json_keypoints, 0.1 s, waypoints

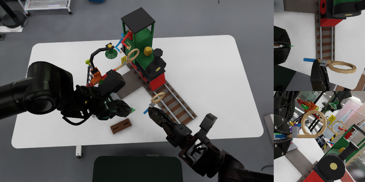R 361 -60 197, 73 65 -22, 31 -60 -74, 8. L 363 30 186, 16 -53 -83, -87 -48 14, 1. Camera 161 -12 856, 39 1 -92, 0 -100 -1
{"right": {"points": [273.0, -136.9, 223.3, 356.4, -51.2, 206.7, 365.0, -67.9, 186.4]}, "left": {"points": [344.6, 93.9, 285.5, 354.1, 25.0, 187.1, 372.7, 35.3, 184.0]}}

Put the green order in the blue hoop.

{"right": {"points": [280.8, -121.8, 229.0, 364.6, -39.3, 202.9, 368.9, -51.0, 187.3]}, "left": {"points": [349.8, 97.8, 311.6, 363.3, 19.8, 220.9, 380.5, 29.4, 217.4]}}
